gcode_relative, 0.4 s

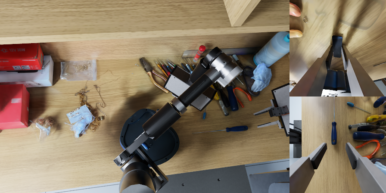R 250 -92 87, 0 41 -91, 100 -1 0, 37. L 350 167 13, -13 11 -99, -65 -76 0, 16. Camera 103 406 804, 34 -14 -93, -12 -99 11

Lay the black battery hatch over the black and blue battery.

T1 G91 G1 X0.0 Y0.0 Z0.0 A0.0 B0.0 C0.0 S35.7
T2 G91 G1 X-0.7 Y0.8 Z17.9 A0.0 B0.0 C0.0 S8.1
